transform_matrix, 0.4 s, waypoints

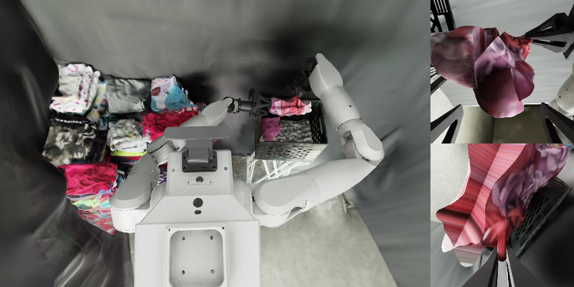R 607 -502 533, -2 3 -100, 91 41 -1, 9. L 569 -343 472, -13 -99 -4, -10 -3 99, 89. Camera -185 -30 1525, 47 -2 -88, -4 -100 0
right matrix: -0.411 0.911 -0.022 0.607 0.911 0.411 0.029 -0.502 0.035 -0.008 -0.999 0.533; gripper: 0.009
left matrix: 0.987 -0.097 -0.130 0.569 -0.133 -0.031 -0.991 -0.343 0.092 0.995 -0.044 0.472; gripper: 0.089

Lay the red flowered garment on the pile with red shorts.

right matrix: -0.412 0.911 -0.020 0.607 0.911 0.412 0.029 -0.502 0.035 -0.006 -0.999 0.533; gripper: 0.000
left matrix: 0.986 -0.103 -0.131 0.555 -0.135 -0.036 -0.990 -0.389 0.097 0.994 -0.049 0.468; gripper: 0.090
